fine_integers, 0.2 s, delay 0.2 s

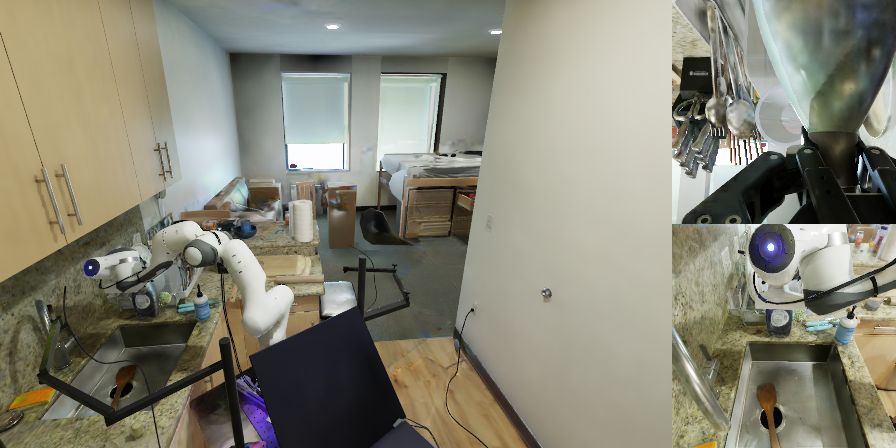R 725 294 421, 69 -53 -50, 61 79 1, 25. Camera -927 480 1156, 70 -62 -34, -66 -75 0
72544,29374,42142,6888,20082,-3872,2529

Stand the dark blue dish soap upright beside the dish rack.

72707,29969,40261,6796,20144,-3971,3
